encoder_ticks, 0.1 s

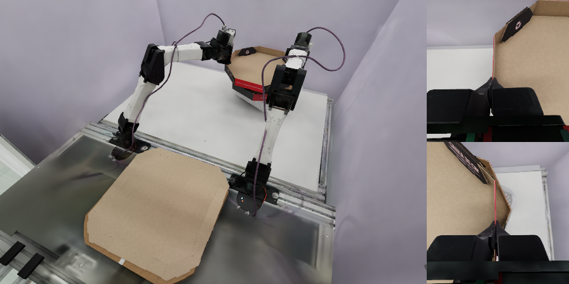R joints -1 120 116 -33 3 1, 574 -319 199, 79 -5 -61, -6 -100 2, 1. L joints -32 129 121 -16 -28 -13, 573 28 209, 93 -3 -37, -2 -100 2, 1. Camera -439 -318 735, 61 26 -74, 40 -92 0
2036,3417,3365,1674,2077,2055,1,1678,3521,3421,1867,1726,1897,1

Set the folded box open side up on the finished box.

2019,3456,3389,1694,2036,2026,0,1673,3587,3513,1802,1699,1885,0
